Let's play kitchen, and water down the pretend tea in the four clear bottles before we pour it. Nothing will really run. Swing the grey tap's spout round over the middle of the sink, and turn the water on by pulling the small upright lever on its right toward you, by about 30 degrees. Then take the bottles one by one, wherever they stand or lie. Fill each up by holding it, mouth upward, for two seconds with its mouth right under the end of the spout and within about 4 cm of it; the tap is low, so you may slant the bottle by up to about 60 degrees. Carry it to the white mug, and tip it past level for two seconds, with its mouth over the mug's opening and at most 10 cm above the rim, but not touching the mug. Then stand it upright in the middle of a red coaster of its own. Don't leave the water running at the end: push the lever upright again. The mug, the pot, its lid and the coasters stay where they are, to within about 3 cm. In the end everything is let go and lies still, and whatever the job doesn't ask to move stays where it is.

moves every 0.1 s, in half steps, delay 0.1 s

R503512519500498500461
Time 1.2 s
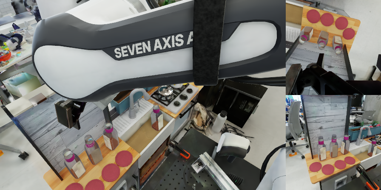C546 R463601325489599504454498411089e578518272

R506522537502496501461
R511538561502494501465
R514548580504492500475
R517552589504490500485
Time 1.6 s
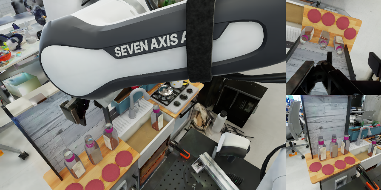C546 R464604330489599503455498411055e577518274

R518554592506488500495
R518554592506488500500
R518554592508488501500
R513540568506490500500
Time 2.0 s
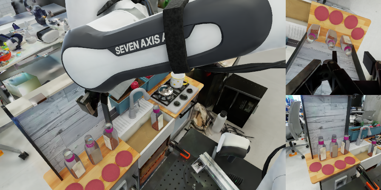C546 R467612343488599504458499409050e573518278

R515540567506490500500
R515540572506488500500
R520544582508488501500
R517536568506490500500
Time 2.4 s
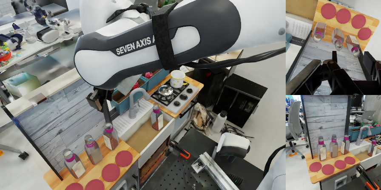C546 R469618352487599505462500408050e570518282

R518540571506490500500
R519542573508490501500
R520546580508488501500
R518538566508490501500
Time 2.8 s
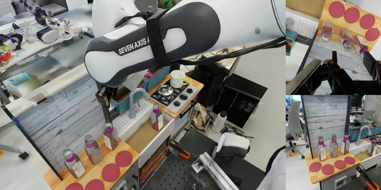C546 R471624362486599507465501406050e567519286

R520542567506490500500
R520542571508490501500
R523546579507488503500
R518536566506490502500
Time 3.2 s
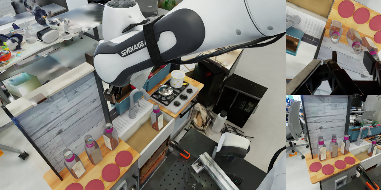C546 R474630370485599509468504405050e564520289

R520540567506490502500
R516540570505490504500
R515544578507488505500
R510534565505492504500
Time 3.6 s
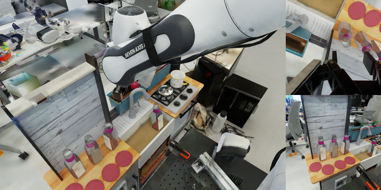C546 R479637380484598511472507404050e560521295

R513538568505492504500
R511540572507490505500
R515544582508488508500
R513536568507492505500
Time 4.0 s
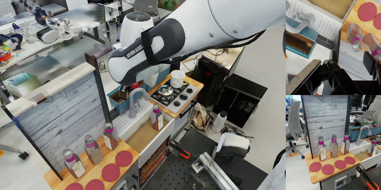C546 R482643389483598513476509403050e557523300

R515540572507492505500
R515540573507490505500
R518546581508490506500
R513536568507492505500
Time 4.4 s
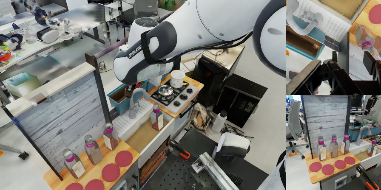C546 R486650398481597516479511403050e554526305

R514540571508492506500
R513542573508490506500
R516546581510488507500
R511538567508490506500
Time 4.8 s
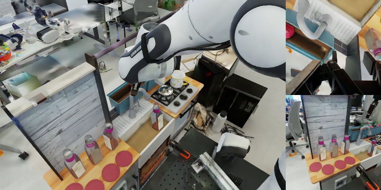C546 R490656407479596519482515403050e552530312

R514540571508492506500
R512542575510492507500
R515548582512490507500
R511538567508492506500
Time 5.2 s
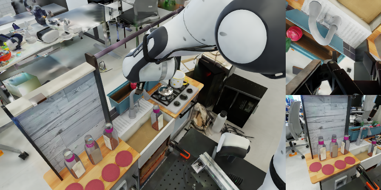C546 R494662416476595522485519403050e551534319

R513540568508492506500
R509536567510492507500
R508534564510492508500
R507532560510492508500
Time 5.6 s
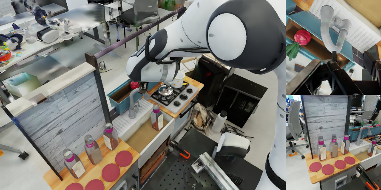C546 R497668424474593524488522403050e551539325

R505526550508494508500
R503520545508494506500
R499514539507496505500
R497512533507496505500
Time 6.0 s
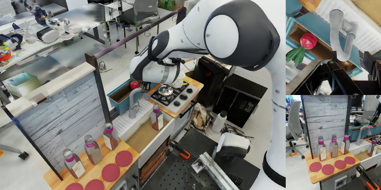C546 R499672429472593526489524403050e552542330

R496510531507496505500
R497508529505496504500
R499508528505496504500
R501508529505498504500
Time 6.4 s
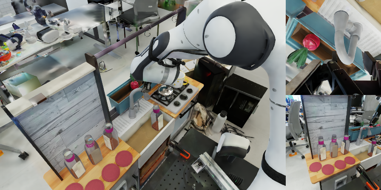C546 R500674432471592527491525404050e553545333

R499506523505498504500
R497502518505498504500
R495500513
R493498512
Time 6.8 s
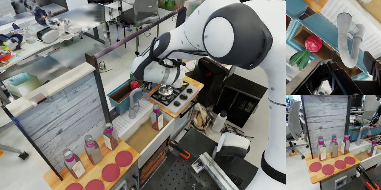C546 R500675433471591528491526404050e554546334

R495496511
R495496511
R498498510
R499500508
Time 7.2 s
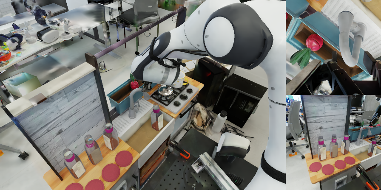C546 R500675434470591529491527404050e554546335

R498500504
hold
hold
hold
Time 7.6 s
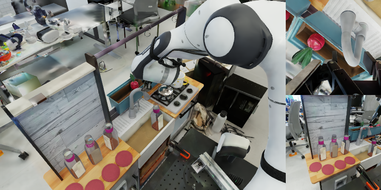C546 R500675435469591529491528404050e554547335

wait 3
R499514502
R495528507
R492540510
R488546512
R487546516
R484542517
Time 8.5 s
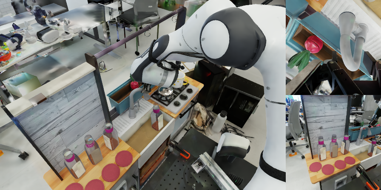C546 R499680435469591529491527404050e553550338

R485538515
R485536515
R488526503500502500500
R492516494497506501500
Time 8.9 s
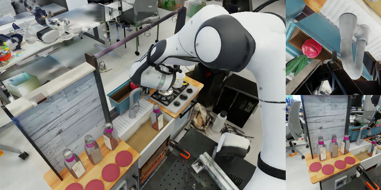C546 R497685437469591529490527404050e552554340

R494508482497510503500
R495502476496516505500
R496502464493524506500
R498502449490530509500
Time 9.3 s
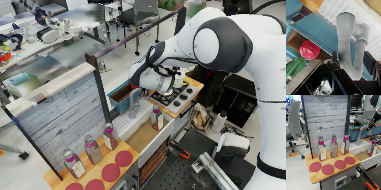C546 R496687436468590529485525404050e552555341

R498500443487536510500
R497494440485540511500
R497488440483542510500
R495484444484540508500
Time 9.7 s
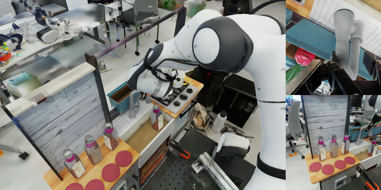C546 R495689431468590529467518407050e551555340

R496482453489530506500
R498482458490526504500
R500482463491524505500
R502482464490526504500
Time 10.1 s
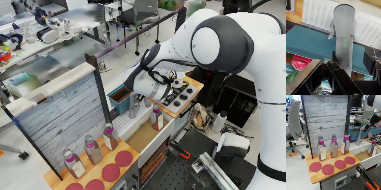C546 R493689427468590529454512412050e549553338

R501484468492522503500
R499484467492522503500
R497484466492522503500
R502484470492518503500
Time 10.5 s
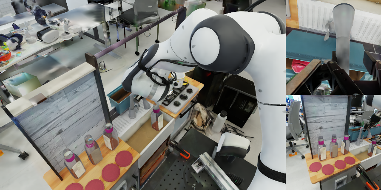C546 R492688425468590529447508416050e548552338

R504484476496512500500
R509484480496508498500
R510484482496506498500
R510484482496506498500
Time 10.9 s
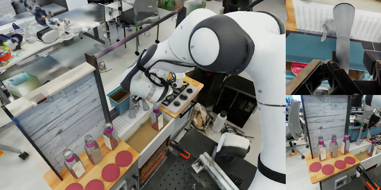C546 R491688423468590529443506418050e547552337

R510484482
R507486483
R504488486
R502494490
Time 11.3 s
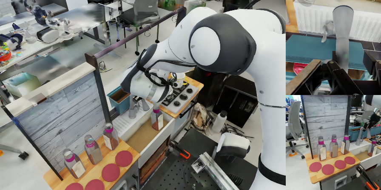C546 R492687422469590530440506420050e547550335

R500500494
hold
R499506502
R498504504
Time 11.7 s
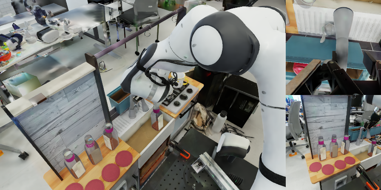C546 R493686421469591529440505420050e547549334

R498504504
R496502505
R496502505
R496502505
R496502505
R496502505
R496502505
R498502506
R498504506
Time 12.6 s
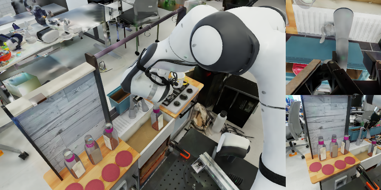C546 R493686421469591528441505420050e547549334

R498504504
R501504503
R501504503
R501504503
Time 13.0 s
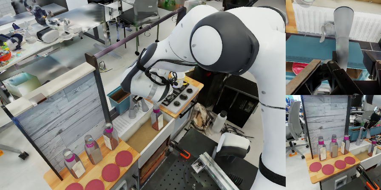C546 R492686421469591528441505419050e547549334

hold
hold
hold
hold
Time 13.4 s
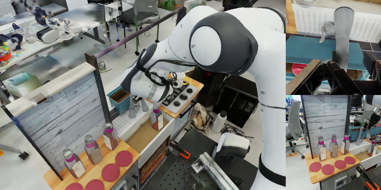C546 R492687421469591528441505420050e547550335

hold
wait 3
R508484497
R518468494
R526452494
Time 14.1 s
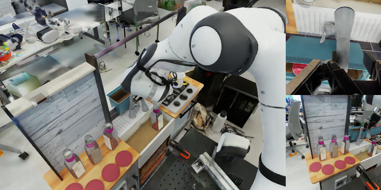C546 R493686422469591528441505420050e548549334

R533440490
R547420485498496499480
R561406480498494499480
R569420496502478496484
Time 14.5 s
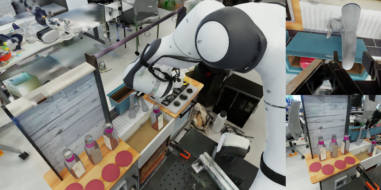C546 R496679424468590530440506420036e551545333

R573442513504462495494
R563476526508450492500
R551504534509444493500
R531526539510442496500
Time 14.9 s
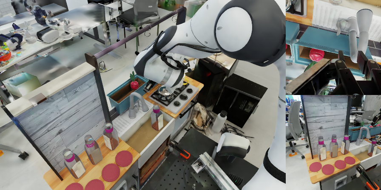C546 R507672429466590527457511410030e559542332

R512542544512440498500
R496558546514440502500
R490566545514442504500
R480574542515442506500
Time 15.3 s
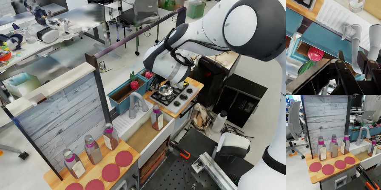C546 R509678434460589522484517403030e566548339

R476576537516442509500
R465580531518442510500
R461584527519442512500
R453582519516450513500
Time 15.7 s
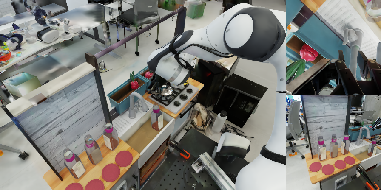C546 R507689438452586517510525404030e572559347

R449574513514460513500
R451564508511468511500
R456550506509474510500
R462540503506482507500
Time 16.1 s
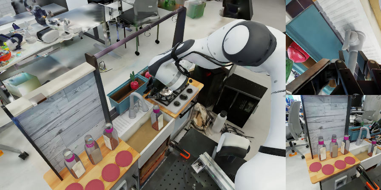C546 R502698439445583514524531408030e575570353

R469532502504488506500
R473526502503492503500
R475524498501492503500
R477522499502494501500
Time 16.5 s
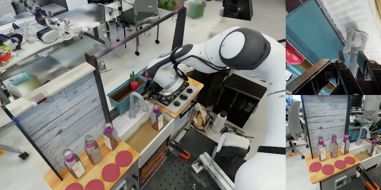C546 R498702440443581513526533409030e575575355

R477524497502494501500
R477524497503494499500
R478522495503494499500
R482518497503494499500
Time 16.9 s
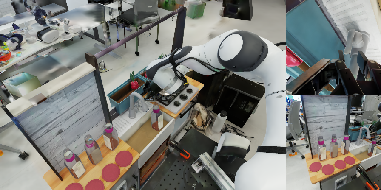C546 R497704440442581513526533409030e575577355

R484514497503494499500
R488512497
R488510497
R489510495
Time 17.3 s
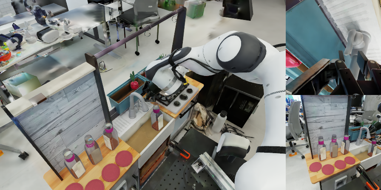C546 R496705440442581513526533409030e575578356

R489510495
R490508493
R495506496
R501504498
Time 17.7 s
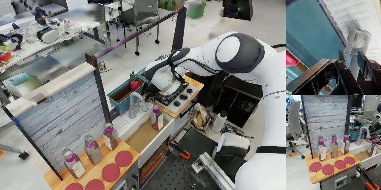C546 R494705439442580512528534410030e574579356

R504502502
R506500502
hold
hold
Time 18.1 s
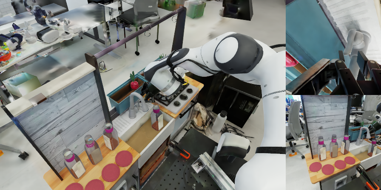C546 R495706440442581512529534411030e573579356

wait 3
R494508500
R487518501
R481524503
R479528504
